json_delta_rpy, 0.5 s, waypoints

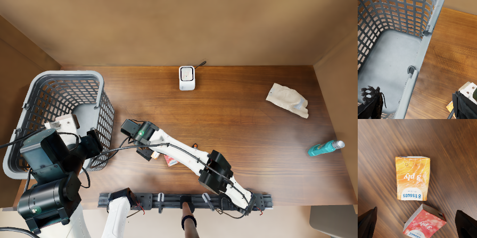R 231 152 109, 4 7 -100, 84 -55 0, 79. L 210 327 365, 68 25 -69, 34 -94 0, 72. Camera 68 27 885, 36 1 -93, 0 -100 0

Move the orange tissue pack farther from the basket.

{"right": {"position": {"x": -2.3, "y": 3.7, "z": -13.0}, "rotation": {"roll": -1.2, "pitch": 0.3, "yaw": 0.1}, "grip": 0.77}, "left": {"position": {"x": 0.2, "y": 0.1, "z": 0.1}}}
